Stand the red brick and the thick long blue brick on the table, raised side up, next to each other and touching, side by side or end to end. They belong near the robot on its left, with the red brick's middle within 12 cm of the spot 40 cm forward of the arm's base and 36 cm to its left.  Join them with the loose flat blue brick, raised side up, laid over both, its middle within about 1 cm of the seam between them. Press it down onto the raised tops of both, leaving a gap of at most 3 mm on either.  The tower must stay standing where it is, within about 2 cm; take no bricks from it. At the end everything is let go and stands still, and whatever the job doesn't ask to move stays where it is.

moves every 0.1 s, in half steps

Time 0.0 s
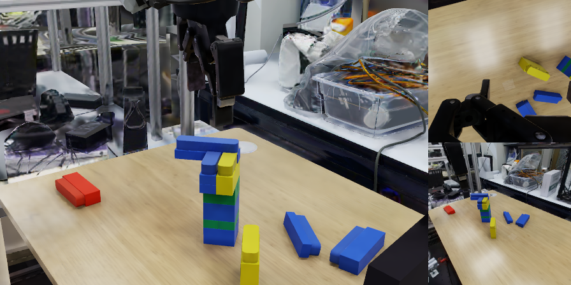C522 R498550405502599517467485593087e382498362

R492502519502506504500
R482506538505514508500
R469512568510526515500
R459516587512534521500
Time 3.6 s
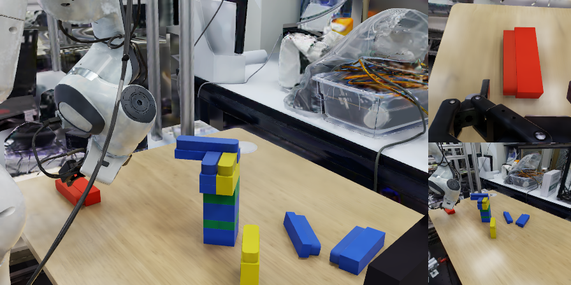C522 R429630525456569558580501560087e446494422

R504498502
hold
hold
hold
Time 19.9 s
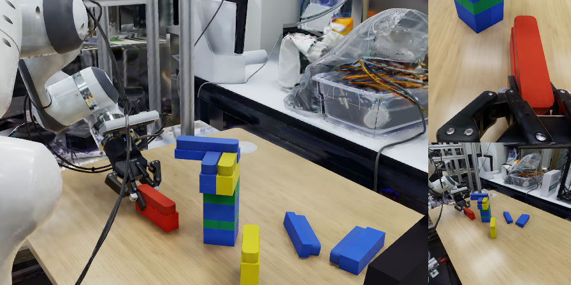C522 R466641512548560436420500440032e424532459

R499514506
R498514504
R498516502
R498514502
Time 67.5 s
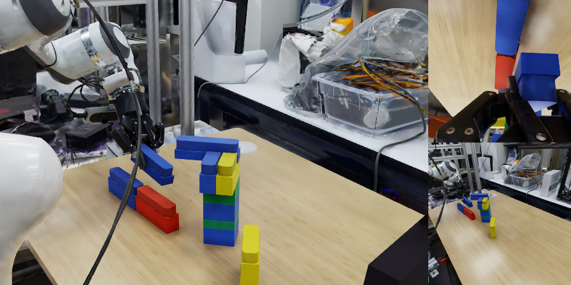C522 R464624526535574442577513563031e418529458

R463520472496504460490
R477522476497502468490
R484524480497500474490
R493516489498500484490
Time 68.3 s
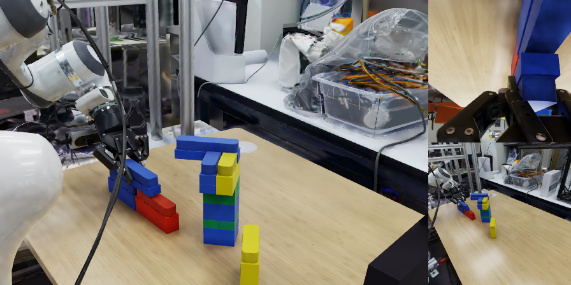C522 R459629521545565439580502560031e410531457

R501498510
R499500510
R499502508
R501504508
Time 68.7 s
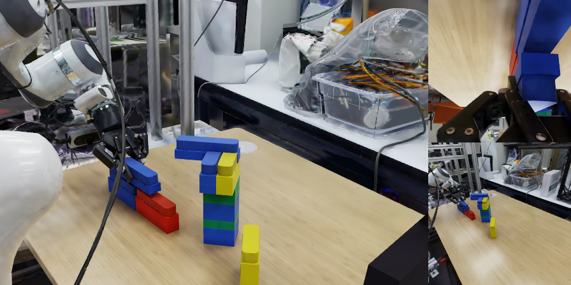C522 R459628521547564439579500561031e410531457

R503504506
R502504504
hold
hold
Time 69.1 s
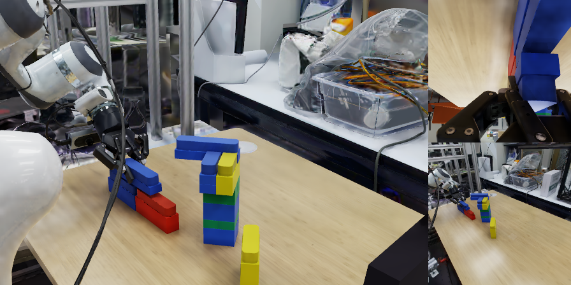C522 R459628522547564440579500562031e409531457

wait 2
R498504504
R498508504
R498512502
R498514502
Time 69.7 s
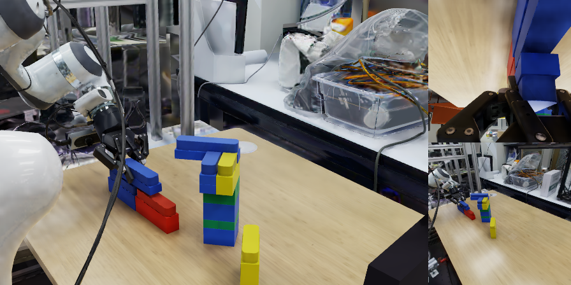C522 R459629522548564440579500562031e409532457

R498514500
R498512502
R498508500
R498506500
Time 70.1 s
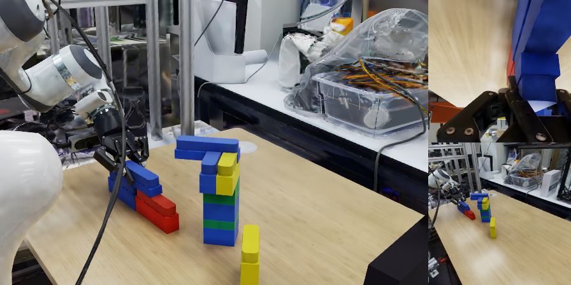C522 R459630522548564440578500562031e409533458

R498504500
R498504500
R498504500
R498504500
R498504500
R496504500
R496504500
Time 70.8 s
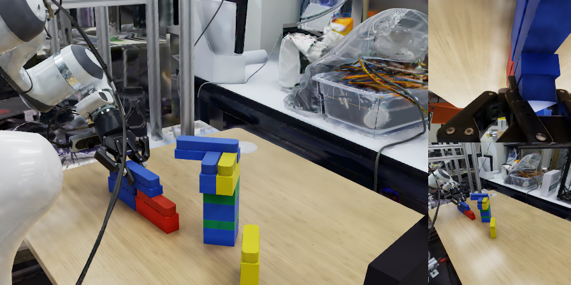C522 R460630522547564440579500562031e409533458

R496504500
R496502500
hold
hold
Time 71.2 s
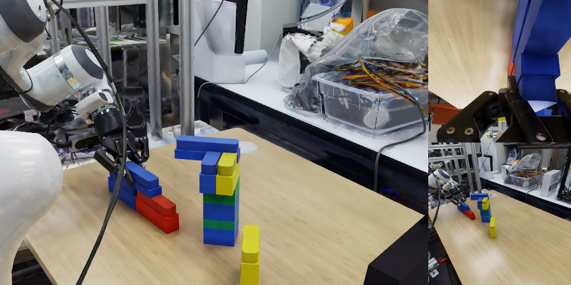C522 R459631522547565440579500562031e410533458

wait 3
R500502498
R500508498
R500516498
R500522500
R500526500
R500528502
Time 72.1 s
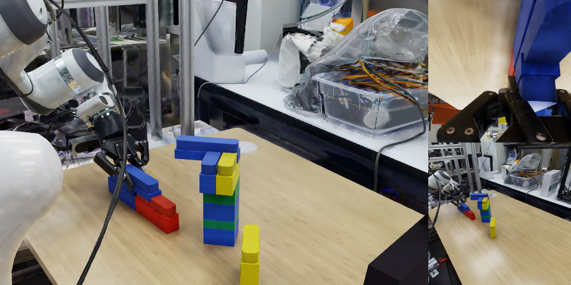C522 R459633522547565440579501562031e410534459

R500530502
R500526502
R500528502
R500532502
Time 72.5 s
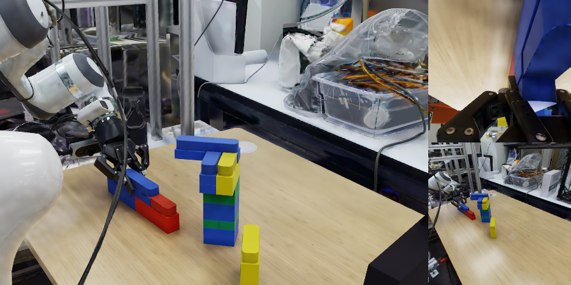C522 R459635522547564439579501562031e410536459

R500530502
R500534502
R500540502
R500546502
R500552502
R500558502
R500564502
R500568500
R500572500
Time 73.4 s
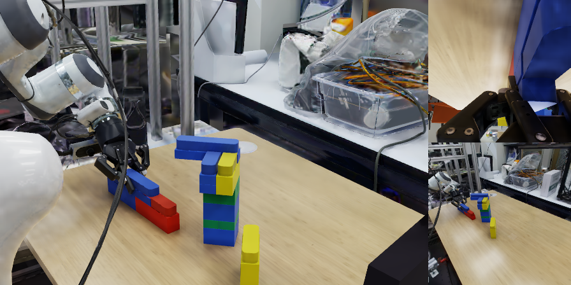C522 R459636522547564439579501562031e410536459

R498576500
R498578500
R498582502
R498584500
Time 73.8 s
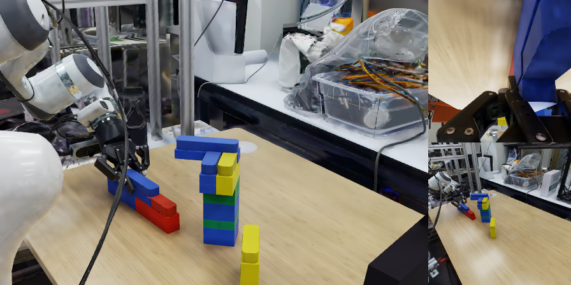C522 R459636522547564439579501562031e410536459

R498586500
R498586500
R498588500
R498588500
R498590500
R500500500500500500490
hold
R500498500
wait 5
R500500498500500500522
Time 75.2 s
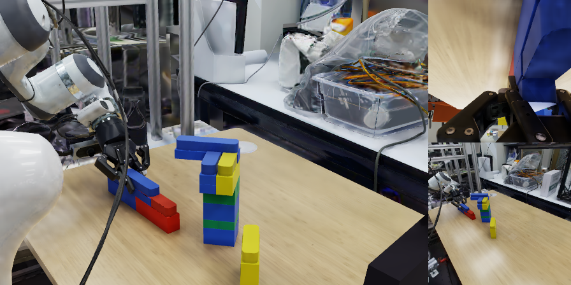C522 R459636522547564439579501562031e410537460

R500498498500500500522
R500500498500500500522
R500498498500500500515
R493474509500500498506
